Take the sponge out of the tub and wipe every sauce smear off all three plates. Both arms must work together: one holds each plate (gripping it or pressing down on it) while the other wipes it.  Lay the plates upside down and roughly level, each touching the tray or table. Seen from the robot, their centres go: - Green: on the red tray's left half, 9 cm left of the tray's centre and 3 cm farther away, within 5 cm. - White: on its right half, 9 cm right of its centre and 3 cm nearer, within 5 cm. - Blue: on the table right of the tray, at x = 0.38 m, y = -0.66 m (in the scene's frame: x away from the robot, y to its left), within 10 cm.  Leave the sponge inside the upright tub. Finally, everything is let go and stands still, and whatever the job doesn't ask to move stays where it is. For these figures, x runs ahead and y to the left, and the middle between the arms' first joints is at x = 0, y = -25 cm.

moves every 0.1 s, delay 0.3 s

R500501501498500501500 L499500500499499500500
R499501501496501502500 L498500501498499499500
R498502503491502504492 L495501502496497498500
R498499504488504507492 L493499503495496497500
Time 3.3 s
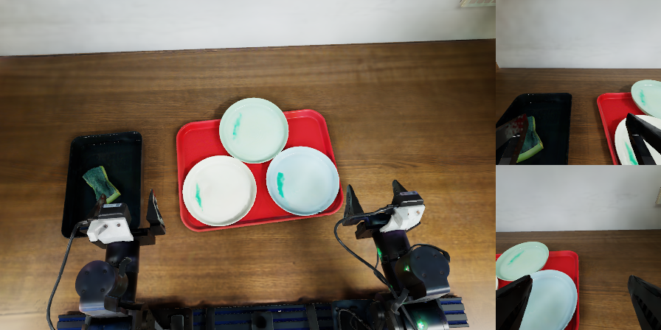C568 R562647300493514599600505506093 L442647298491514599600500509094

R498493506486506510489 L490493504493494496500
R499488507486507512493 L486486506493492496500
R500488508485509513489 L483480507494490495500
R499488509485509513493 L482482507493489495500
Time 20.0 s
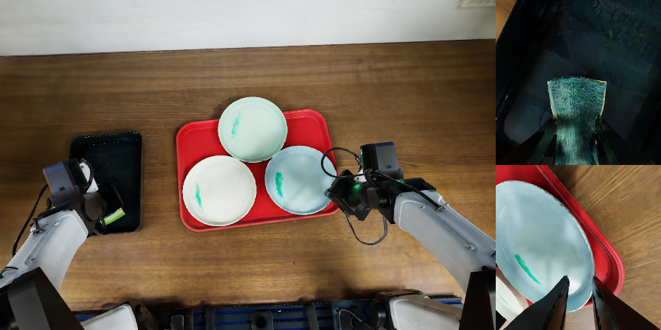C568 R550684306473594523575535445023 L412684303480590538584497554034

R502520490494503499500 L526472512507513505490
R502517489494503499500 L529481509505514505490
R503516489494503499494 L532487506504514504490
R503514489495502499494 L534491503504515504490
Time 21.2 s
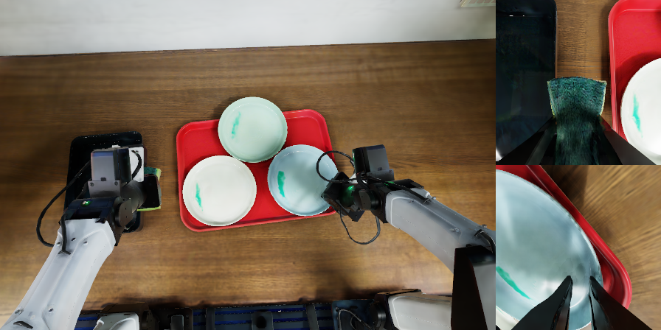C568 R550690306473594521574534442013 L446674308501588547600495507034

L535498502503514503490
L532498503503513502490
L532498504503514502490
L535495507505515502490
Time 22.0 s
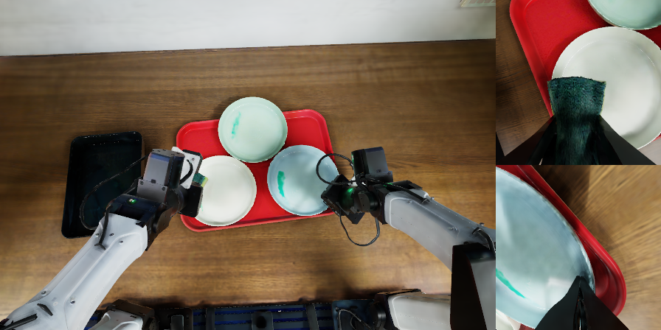C568 R550691305474595519574533441000 L472678306518589541595495470034

L538487513507515500490
L540488513507516500490
L538488513507515500490
L539488513506515500490
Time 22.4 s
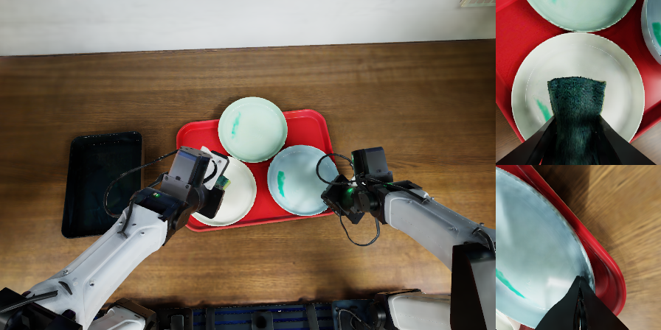C568 R550691305474595519574533441000 L485678306525589538589494454034

L542487513507516499490
L540487512507515499490
L541488511506516499490
L543488512506517499490
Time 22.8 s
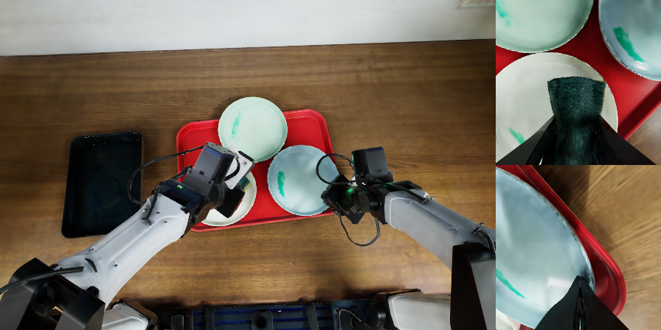C568 R550691305474595519574533441000 L498679307532589533579494438034

L541488512506516498490
L541490509506516499490
L543491509505516499490
L544491508505516499490
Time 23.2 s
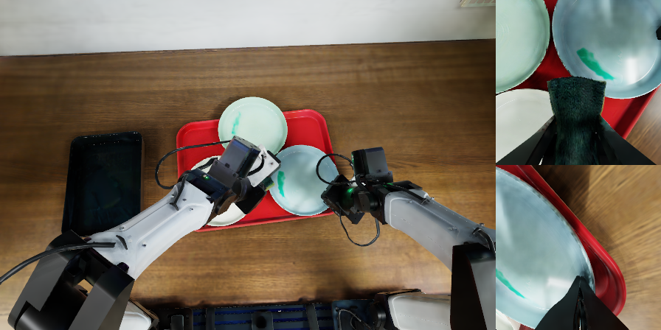C568 R550691305474594519574533441000 L511679308539588527566494425034

L539490508505514499490
L533490507505512499490
L528490508505509498490
L524490507505507499490
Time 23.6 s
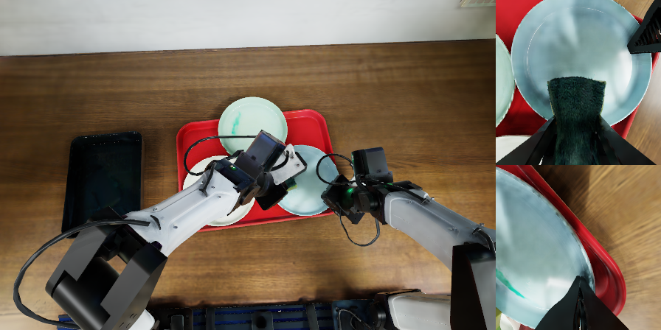C568 R550691305474594519574533441000 L524680308543588519552493415034

L520490507504506499490
L518489507504505499490
L513489507505503499490
L511490506505502499490
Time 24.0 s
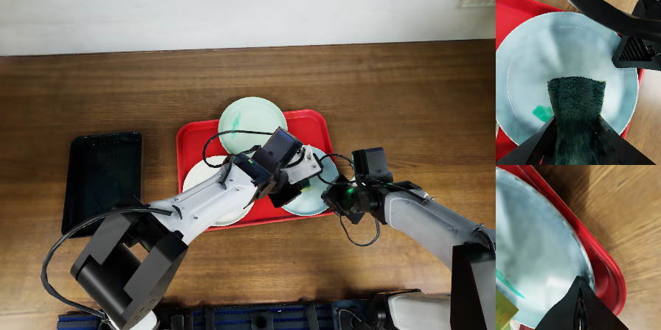C568 R550691305474594519574533442000 L531681308545588515543493410034

L512490506504502499490
L514490507504503499490
L514490507504503499490
L512489507505502499490
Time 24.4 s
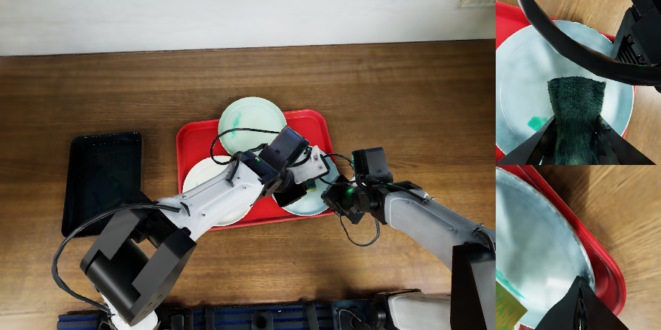C568 R550691305474594519574533442000 L533681308546588514540493409034

L509489506504501499490
L507489506504500499490
L506489507504500499490
L505490507504500499490
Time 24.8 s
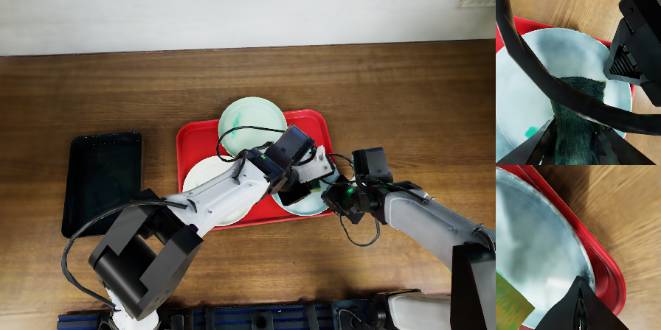C568 R550691305474594519574533442000 L536681308547588512537493407034

L505490507504500499490
L504492505504499499490
L502494504503499500490
L500496504
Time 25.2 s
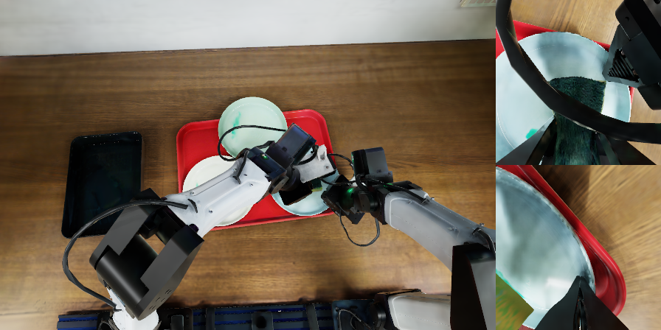C568 R550691305474594519574533442000 L537680309547587513537494407034

L500496505
L500496504
L500496503
L500497502
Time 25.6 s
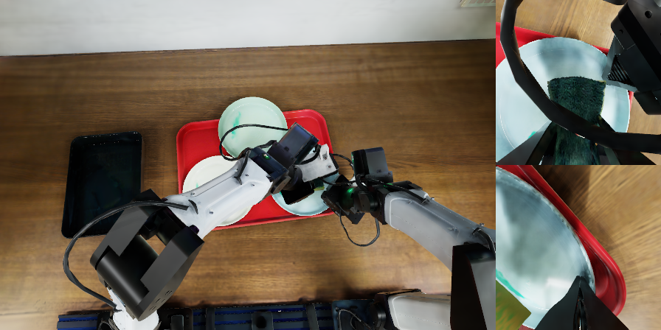C568 R550691305474594519574533442000 L537680309547587514536495407034

L500497501
L500497500
L500497500
L500498500
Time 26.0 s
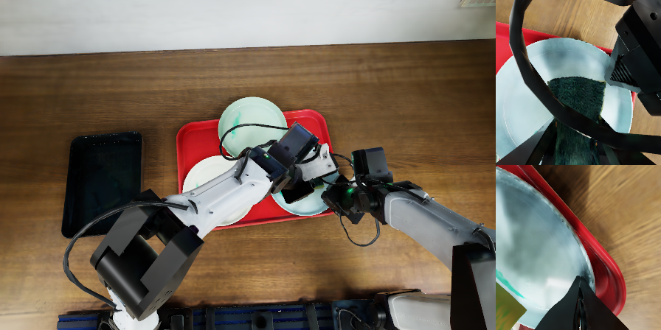C568 R550691305474594519574533442000 L537679310547587515537496407034

L500498500
L500498500
L500498500
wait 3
R501498500
R502496499
R505489497
R506483495
R506477497501499503508
R505472501503498504508
R501475507504497505516
R497478515506496506512
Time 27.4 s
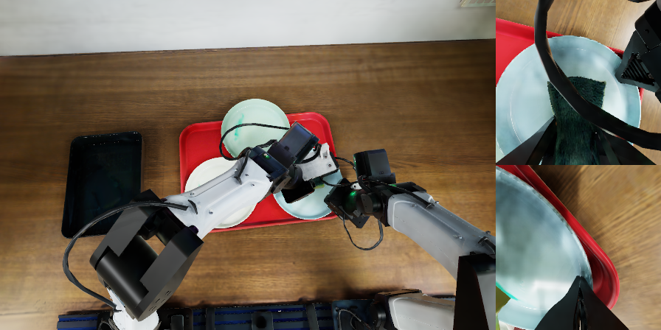C568 R553689300478596515576526440000 L537679310547587515537496407034

R494481519506496507510
R493482518506497507505
R492483517506498507500
R492484517506499507500
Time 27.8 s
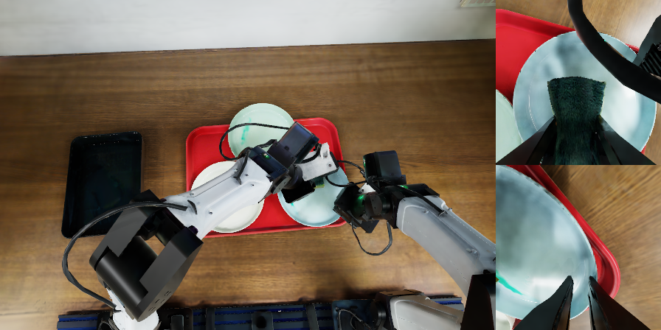C568 R556687298479597513577524441018 L537679310547587515537496407034

R492484517505499507500
R492484517505500507500
R492486514505499506500
R492490510503499505500
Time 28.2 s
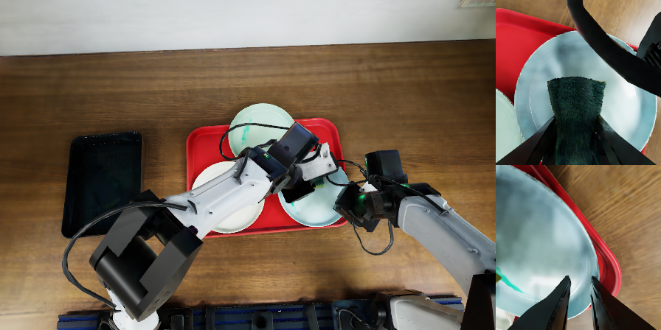C568 R556686298478597513578525443020 L537679310547587515537496407034

R492492507503499505500
R494494505502499504500
R496497502
R498498502
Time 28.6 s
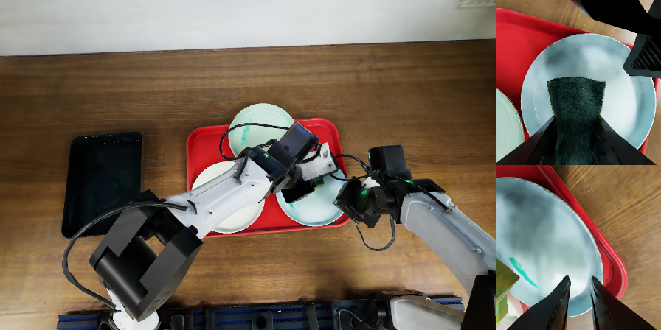C568 R555684301476596516577529443020 L537679310547587515537496407034

R499498502
hold
hold
hold
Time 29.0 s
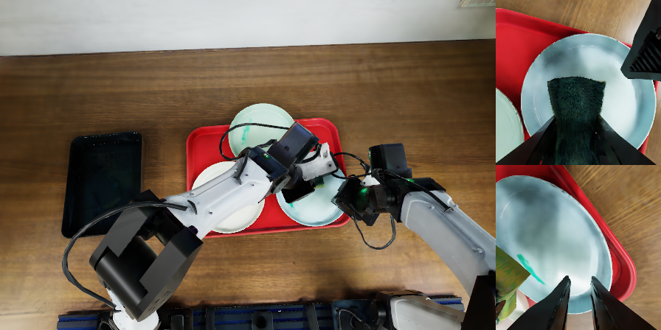C568 R554683301473595515577531444020 L537679310547587515537496407034

hold
R500496501
R500493501
R503485498499501498491
R505478494498501496491
R513483486497502494492
R522491479497502491500
R529500471494502489500
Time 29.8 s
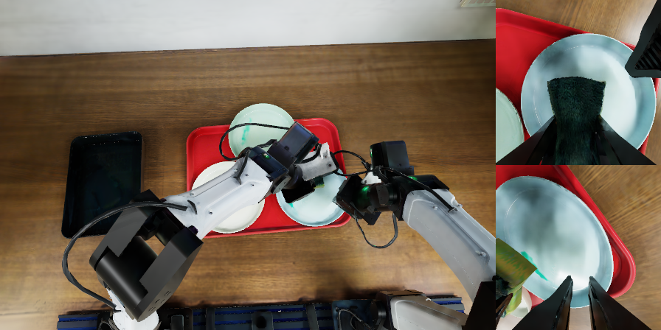C568 R554679300473595513577529443012 L537679310547587515537496407034

R532505467493502488500
R529515466493501489495
R526522466492500489495
R518530472492499492500
